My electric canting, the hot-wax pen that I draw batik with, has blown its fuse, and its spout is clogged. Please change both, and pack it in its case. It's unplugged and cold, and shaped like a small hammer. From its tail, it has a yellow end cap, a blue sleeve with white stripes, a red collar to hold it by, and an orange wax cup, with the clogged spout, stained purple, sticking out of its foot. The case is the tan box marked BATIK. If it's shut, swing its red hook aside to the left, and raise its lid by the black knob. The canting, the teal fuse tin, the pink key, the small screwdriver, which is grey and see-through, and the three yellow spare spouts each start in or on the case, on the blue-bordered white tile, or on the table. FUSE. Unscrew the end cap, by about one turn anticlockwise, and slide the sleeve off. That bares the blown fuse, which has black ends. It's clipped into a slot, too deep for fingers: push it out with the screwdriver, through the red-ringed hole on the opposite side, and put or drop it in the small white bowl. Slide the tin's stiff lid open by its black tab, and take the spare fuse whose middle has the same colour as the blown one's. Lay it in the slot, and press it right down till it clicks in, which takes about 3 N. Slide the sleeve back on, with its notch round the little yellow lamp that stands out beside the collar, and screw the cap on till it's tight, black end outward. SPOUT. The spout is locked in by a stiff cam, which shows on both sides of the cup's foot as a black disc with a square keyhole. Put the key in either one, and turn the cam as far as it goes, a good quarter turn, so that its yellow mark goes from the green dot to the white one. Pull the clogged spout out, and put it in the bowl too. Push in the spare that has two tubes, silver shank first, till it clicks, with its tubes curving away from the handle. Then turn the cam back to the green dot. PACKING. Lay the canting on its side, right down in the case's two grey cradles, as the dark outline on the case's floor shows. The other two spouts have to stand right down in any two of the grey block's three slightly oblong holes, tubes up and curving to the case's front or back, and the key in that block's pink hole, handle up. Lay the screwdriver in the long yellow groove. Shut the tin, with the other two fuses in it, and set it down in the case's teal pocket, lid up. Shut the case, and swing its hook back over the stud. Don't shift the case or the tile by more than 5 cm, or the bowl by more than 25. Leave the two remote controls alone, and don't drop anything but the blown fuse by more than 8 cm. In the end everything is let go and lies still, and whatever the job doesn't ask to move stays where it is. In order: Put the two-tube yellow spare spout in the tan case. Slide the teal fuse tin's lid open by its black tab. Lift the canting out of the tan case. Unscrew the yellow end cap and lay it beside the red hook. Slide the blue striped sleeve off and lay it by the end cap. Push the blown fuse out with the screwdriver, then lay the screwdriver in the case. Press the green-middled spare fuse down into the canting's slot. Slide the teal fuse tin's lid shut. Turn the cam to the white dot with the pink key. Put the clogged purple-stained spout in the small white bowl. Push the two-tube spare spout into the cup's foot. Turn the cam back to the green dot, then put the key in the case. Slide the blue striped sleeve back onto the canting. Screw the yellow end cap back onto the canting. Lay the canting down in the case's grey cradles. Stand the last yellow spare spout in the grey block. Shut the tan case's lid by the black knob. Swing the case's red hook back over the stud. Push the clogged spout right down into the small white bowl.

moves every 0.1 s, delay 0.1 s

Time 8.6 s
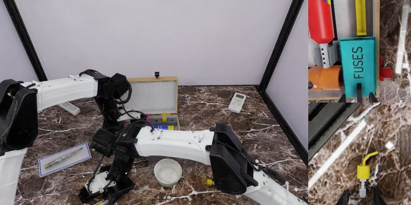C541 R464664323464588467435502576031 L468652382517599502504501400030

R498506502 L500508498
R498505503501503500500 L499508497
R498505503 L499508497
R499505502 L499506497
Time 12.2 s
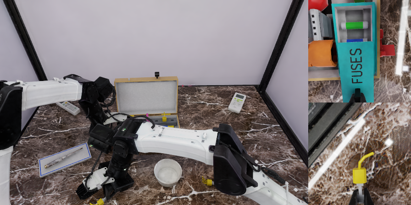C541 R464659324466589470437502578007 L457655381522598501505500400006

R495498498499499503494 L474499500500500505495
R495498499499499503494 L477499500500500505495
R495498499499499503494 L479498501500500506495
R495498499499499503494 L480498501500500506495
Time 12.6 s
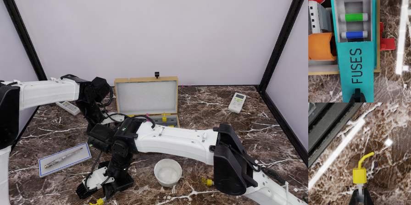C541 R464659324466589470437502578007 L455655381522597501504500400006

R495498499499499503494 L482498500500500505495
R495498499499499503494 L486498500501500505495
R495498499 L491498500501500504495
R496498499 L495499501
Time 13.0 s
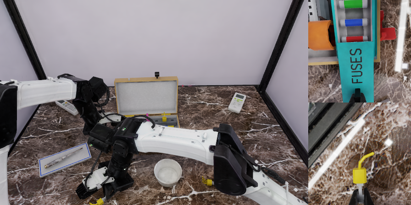C541 R464659324465589470437502578007 L451655381519598501504500400006

R496499498
R497499498
R499499498
hold
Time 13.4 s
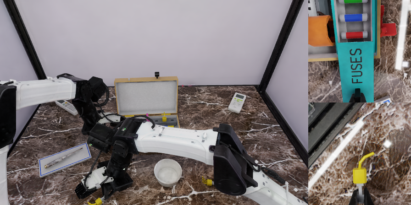C541 R463658324464588470437501577007 L450654380518598501504500400006

hold
hold
hold
hold
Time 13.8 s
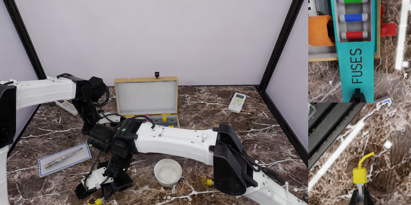C541 R463659324464588469436501577007 L450654380518598501504500400006

L501500501500499500522
L501500501500500500522
L502499501500500499519
L508498502501500496500
L511498503501500495500
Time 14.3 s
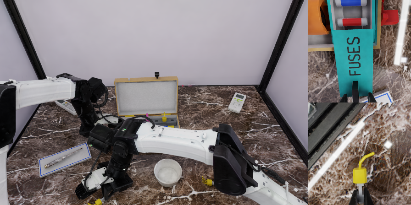C541 R463659324464588469436501577007 L447655380512599500505500400027

L511498503501500495500
R501498509498507504494 L509485502501500495500
R501497518496513509494 L506472502501500495500
R500492525495518514494 L502468500500494491500
R489476533496522522494 L498468495499488487500
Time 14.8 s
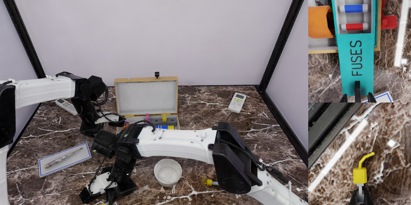C541 R468666322465588466440507580007 L449651381516599501505500400027

R480465541497524527494 L494471489497483484500
R479465541496524528494 L494474486496480482500
R479468538496524527494 L497478484496479481500
R481472536495523526494 L500481485496478480500
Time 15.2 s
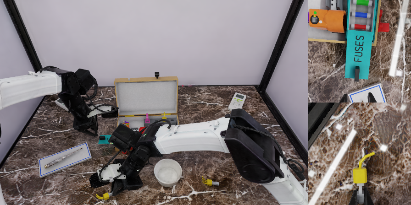C541 R467663330443578473458500591007 L445644378528596502521496402027

R482472536495524525494 L501482486496478480500
R482468538495524526494 L502480488497478479500
R484466539495524526494 L502480489498478479500
R484463540496524527494 L503481488498477478500
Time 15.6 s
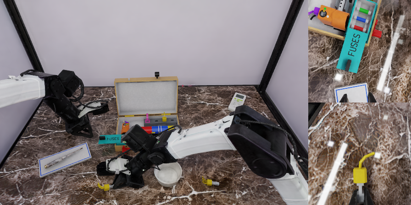C541 R467664336428567482477501597007 L442641373542591506540487409027

R485462541496524527494 L504482487498477478500
R487462541496525527494 L506483487498477478500
R488462543497526526494 L508485488498478478505
R490463545497527526494 L510486488498478478505
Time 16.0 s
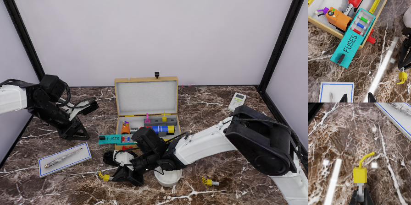C541 R465662342415553493495506600007 L441638367554583514556477420029

R491463546497528526494 L513489488498478478505
R493466547497528526494 L515491489498479478500
R495472545496528525494 L518493492499478478500
R496479543495527524494 L520495494499478477500
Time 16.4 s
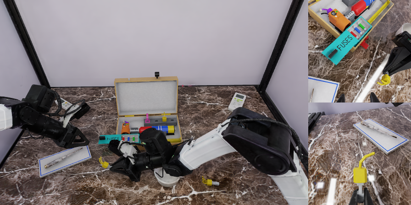C541 R463654349407535509513510599007 L442638361563574524567464435033

R499489535496522518494 L522497496499478477500
R501495527497516512494 L523496498499479477500
R502495521498512508494 L519492504501484482500
R502494519499509506494 L517491508502485484500
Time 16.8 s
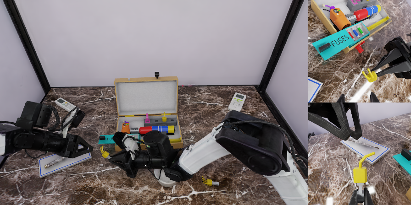C541 R462652354405525520524515596007 L447641356569564533571449451033

R502497517500508504494 L514492510503485486500
R503499516500507503494 L513497507503485487500
R502500513500506503494 L510496506503488490500
R502502510500505502494 L509493510504488490500
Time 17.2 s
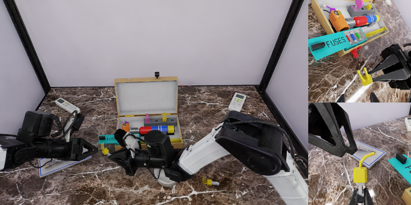C541 R462651356405522524527516595007 L450643356571558540571442460033

R501501508500503501494 L509491512504488490500
R501499504 L509495510504487489500
R500497501 L509496508503487489500
R499497500 L507495508503489491500
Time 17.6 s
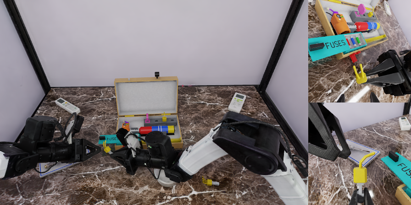C541 R462652358406521527531517594007 L452643357571554546570437467033

R499497499 L505493509504492493500
R499498499 L503492509504495495500
R499498499 L502495506504497497500
R499498499 L502498504503498498500
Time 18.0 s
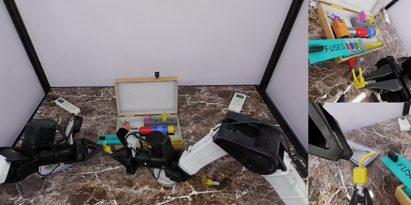C541 R462652358406521527531517594007 L453642358570550550569434470033

R499498499 L501498503503498498500
R499498499 L501498502502498499500
R499498499 L501498502
R499498499 L501497502
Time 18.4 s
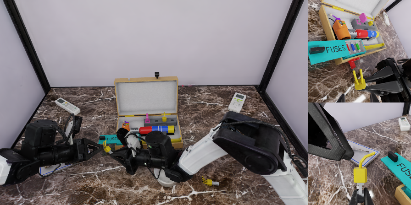C541 R462652358406521527531517594007 L453642359570549552569434470033

R499498499 L501498501
R499498500
R499498500
R499498500
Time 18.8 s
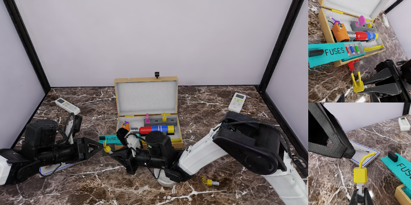C541 R462652358406521527531517594007 L453641359570548553568434470033

hold
hold
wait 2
L502502500495496502500
L505503501490491504500
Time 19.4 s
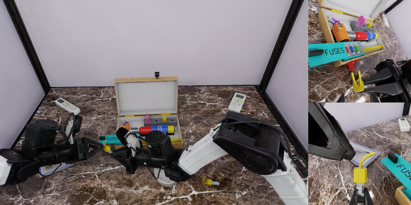C541 R462652358406521527530517594007 L453642359570548553569434470033

L508506503489490505500
L508503509490489504500
L503503511493490503500
L501503510495492502500
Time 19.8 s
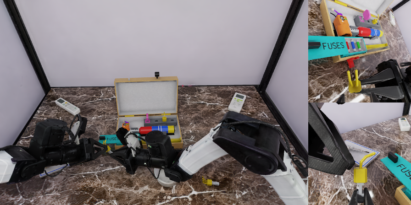C541 R462652358406521527531517594007 L457644358564556552573434481033

L502501510498495501500
L505499511499497500500
L507498512
L508494512
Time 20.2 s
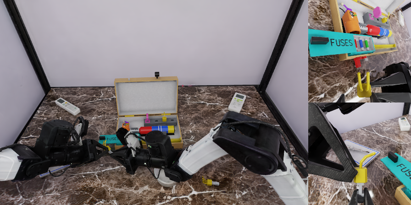C541 R462652358406522527531517594007 L457648359561560552575435487033

R500498500 L507491511503499498500
R499497500 L506488510504499498500
R500497500 L505487509504499498500
R500497500 L505488509503499498500
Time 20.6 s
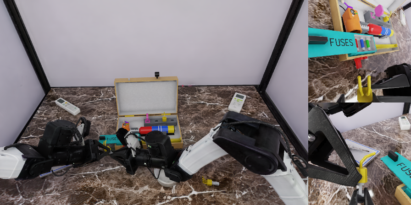C541 R462652358406522527531517594007 L457649360561560552575435487033

R500498500 L504488509503499498500
R500498499 L504489508503500498500
R500498500 L502493505
R500498500 L500497502
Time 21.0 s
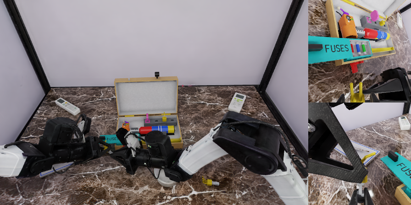C541 R462652358406522527531517594007 L459646362562558554574434486033

hold
hold
hold
L500501500500500501476
L500500500500500501476
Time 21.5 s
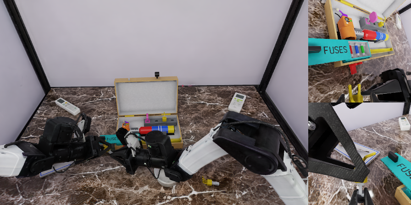C541 R462652358406522527530517594007 L459645362562558554574434485025

L500501500500500501485
L500500500500500500494
L500500499500500500494
L500500499500500500495
L500500499500500500504
